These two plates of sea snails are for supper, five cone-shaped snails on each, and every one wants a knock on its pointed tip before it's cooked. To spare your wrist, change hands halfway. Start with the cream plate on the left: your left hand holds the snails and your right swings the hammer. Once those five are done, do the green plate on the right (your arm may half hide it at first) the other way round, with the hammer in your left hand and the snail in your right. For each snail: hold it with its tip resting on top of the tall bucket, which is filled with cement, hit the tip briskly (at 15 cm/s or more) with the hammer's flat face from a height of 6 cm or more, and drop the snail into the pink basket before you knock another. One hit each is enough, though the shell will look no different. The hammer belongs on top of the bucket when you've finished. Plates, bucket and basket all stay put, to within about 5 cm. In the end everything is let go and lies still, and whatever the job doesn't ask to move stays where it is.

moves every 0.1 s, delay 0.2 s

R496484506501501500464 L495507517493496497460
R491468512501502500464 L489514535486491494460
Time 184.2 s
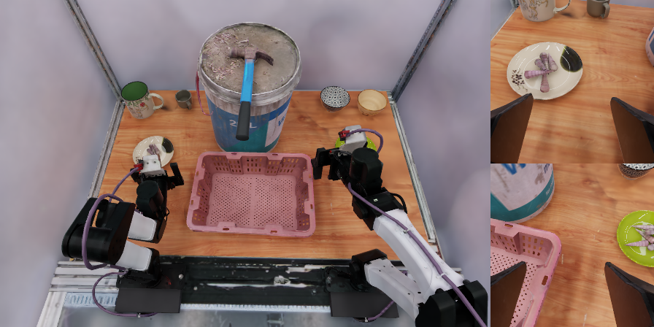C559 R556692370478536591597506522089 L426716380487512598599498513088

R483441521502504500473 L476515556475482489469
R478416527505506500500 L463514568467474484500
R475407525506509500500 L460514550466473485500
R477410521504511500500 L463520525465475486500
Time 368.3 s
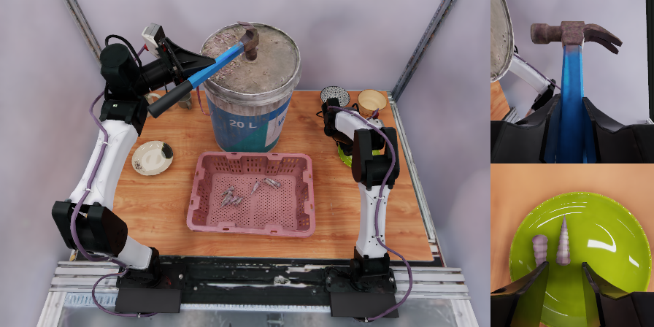C559 R599735406577563511512504401037 L481619388588489547500402478025

R503498493499500502493
R500501493498500502494
R498504495
R498504495
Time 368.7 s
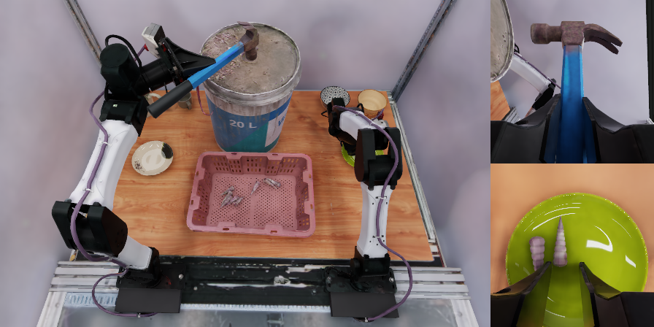C559 R602735405577563509510503401031 L481619388588489547500402478025

R498503495
R498503495
R498503495
R498503495
R498503496
R498503496
R498503495
R498503495
R498503496
R498503496
R498503495
R498503496
R498495498501499502500
R498486500503499502500
R498479500505499502500
R499471500506500502500
R503468501507501502500
R506464502508501501500
R508464503508502500500
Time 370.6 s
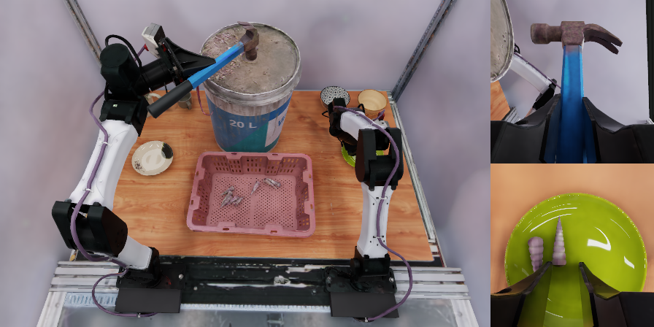C559 R602735405576564509509504400031 L481619388588489547500402478025

R508465504508502499500
R504465505508500499500
R500466506508499499500
R498466506507499499500
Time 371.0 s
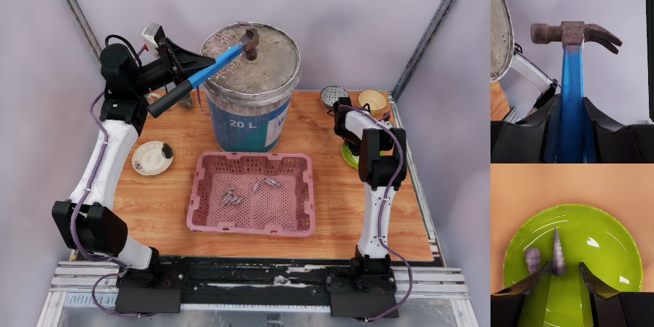C559 R605735404576565507506505400031 L481619388588489547500402478025

R497466506507499498500
R497466506507499498500
R498466506507499498500
R498468506507499498500
R499472506506499498500
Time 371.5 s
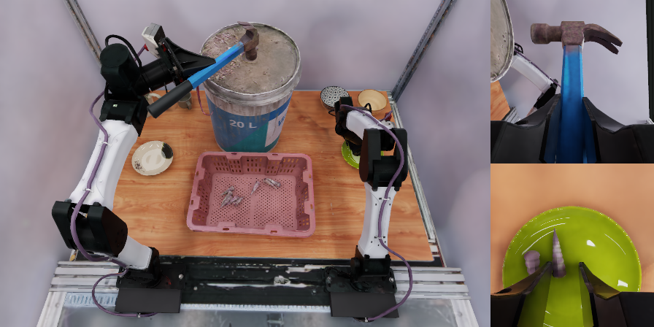C559 R605733404575565508505506400031 L481619388588489547500402478025

R500482504504499498500
R500493502
hold
hold
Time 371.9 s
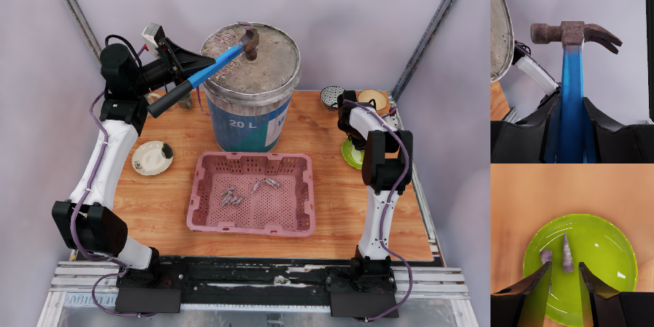C559 R606726405575565512505512401031 L481619388588489547500402478025

hold
R499502501
R499502501
R499503501
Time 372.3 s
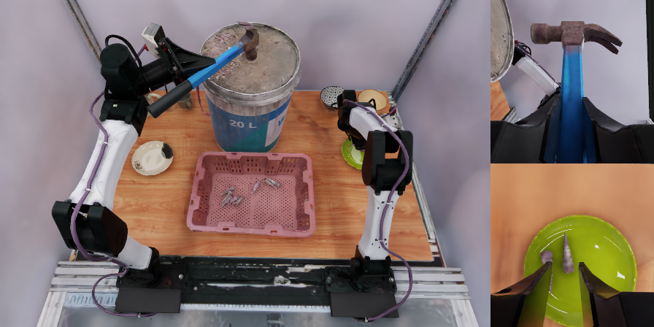C559 R606726405576564512506511401031 L481619388588489547500402478025

R500503501
R500503500
R500503500
R500503500
R498509502497495500500
R496514503495490500500
R496521503494491500500
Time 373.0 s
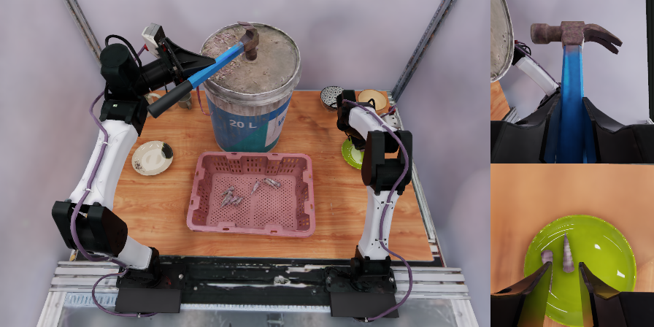C559 R605726405576563512507511401031 L481619388588489547500402478025

R496526500493493500500
R497525501494496501500
R498527499494498501500
R498526498494499501500
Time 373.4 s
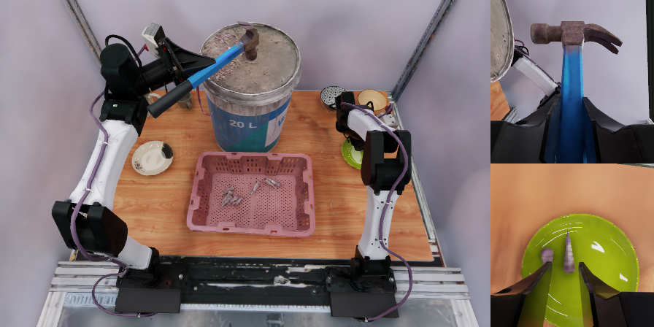C559 R605729406576563515514506401031 L481619388588489547500402478025

R498523499496499501500
R498516500
R498511502
R498508501
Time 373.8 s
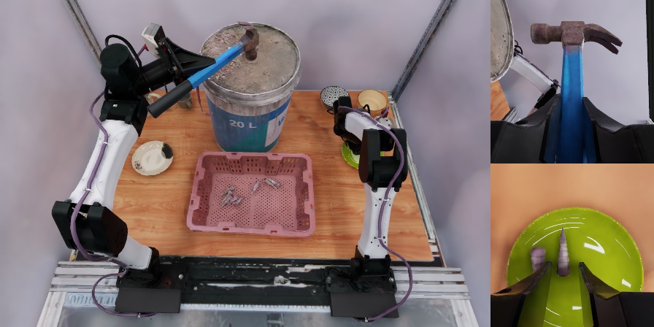C559 R605735405576563512515501401031 L481619388588489547500402478025

R498508501
R498508500
R498508500
R498508499
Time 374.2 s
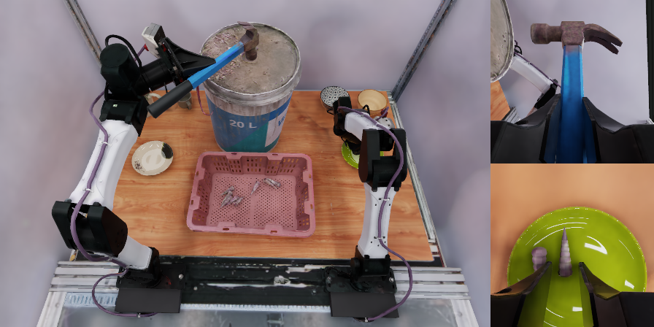C559 R605735406576563513515502401031 L481619388588489547500402478025

R498506499
R498505499
R498505499
R498504499
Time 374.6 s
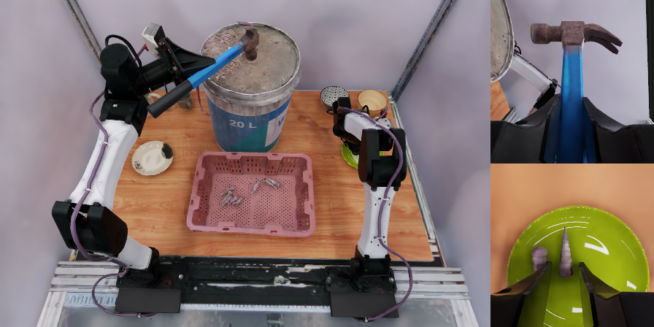C559 R605735406576563513515501401031 L481619388588489547500402478025

R498504499
R498504499
R498504499
R498504499
R499504499
R498504499
R498504499
R499503499499500502470
R499502499499500502470
R499502499499500502480
R499502499500500502487
R499502499500500502487
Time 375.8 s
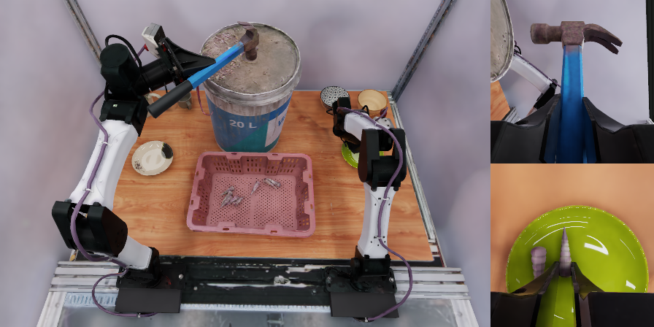C559 R605735406577563513516501401014 L481619388588489547500402478025

R499502499500500502487
R499502499
R499502499
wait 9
R499494499501500501490
R499488499503500501490
R499476499505500501490
R500465499508500501490
R490443510515499509490
R482421521522498515490
R471401532529496521490
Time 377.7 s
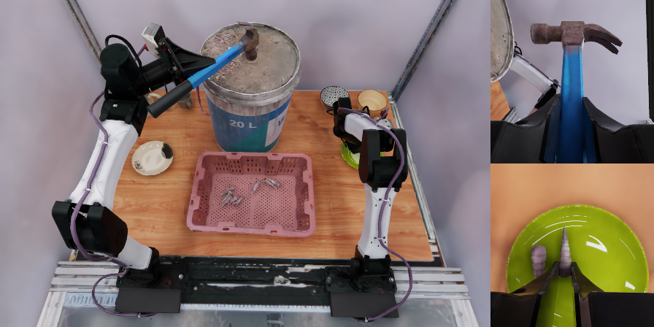C559 R603735405573567515516504401014 L481619388588489547500402478025

R465386540533494525490
R460381537534493527490
R458383530532491528490
R457387518529489527490
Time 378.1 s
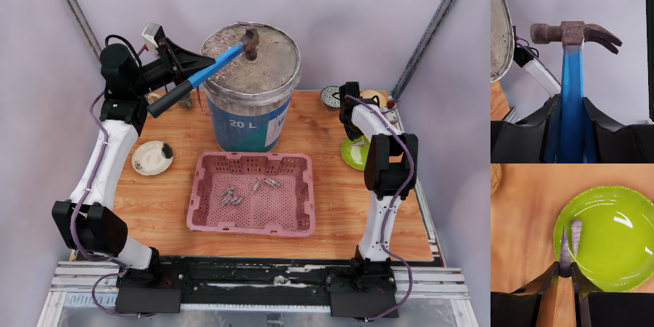C559 R593714415553577536518531407014 L481619388588489547500402478025

R457387510527488526490
R459382502527487525490
R460378496527487524490
R462376486527486523490
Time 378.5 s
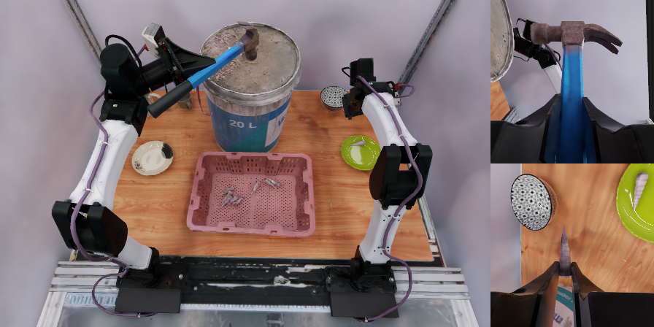C559 R579691421524578557517554418014 L481619388588489547500402478025

R463376479527486521490
R465377471526485520490
R466378465526484519490
R463382458525483519490
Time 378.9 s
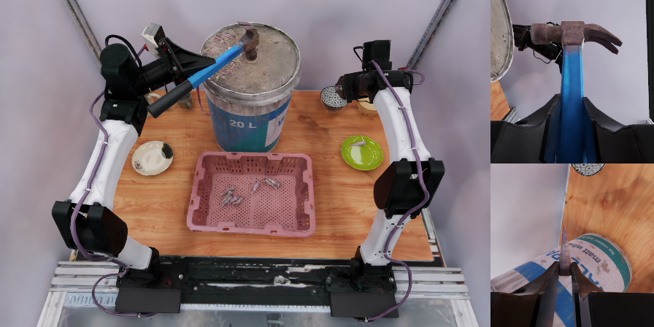C559 R567666419497569573514572432014 L481619388588489547500402478025

R461386452525482518490
R453395449523480518490
R444401448522478518490
R432422455518477517490
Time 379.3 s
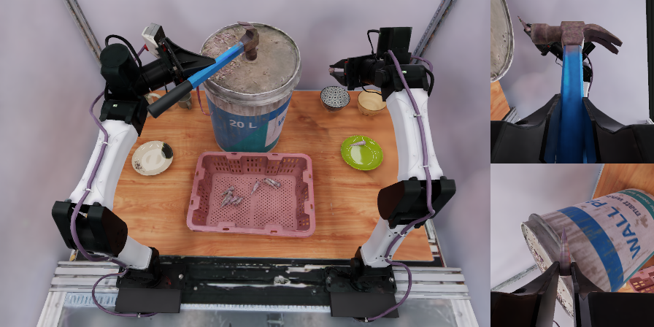C559 R556642410471553580510584447014 L481619388588489547500402478025

R427441463514478516490
R427461474511482514490
R429475484509485513490
R437489490506489511490
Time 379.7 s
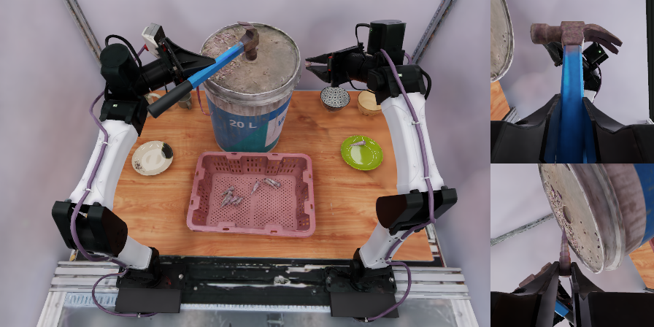C559 R532632401444542571509589455014 L481619388588489547500402478025

R443494494505491509490
R462500499503496506490
R478505502501500504490
R494505504501503502490
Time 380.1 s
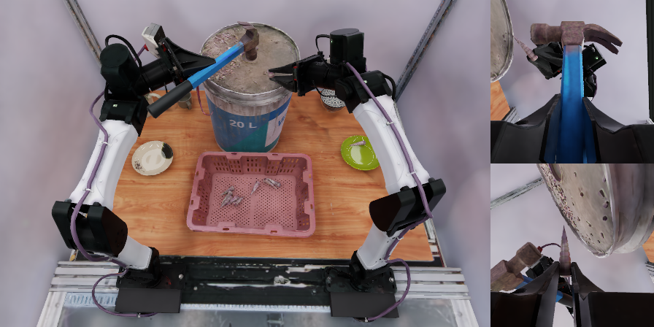C559 R511639397431541559510587452014 L481619388588489547500402478025

R502502505502504501490
R503497504503504501490 L505499503500501499490
R504502503501504499490 L510498506500502499490
R506502502500505499490 L514498509500503500490
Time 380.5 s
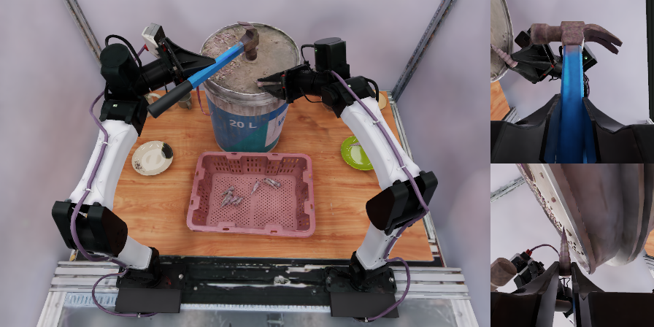C559 R508644398429542556510585448014 L481619388588489547500402478025

R507501501500505498490 L517496512501504500490
R507501501500505497490 L513495509501503499490
R508501500500506497490 L507494505
R508501500499506497490 L503494501
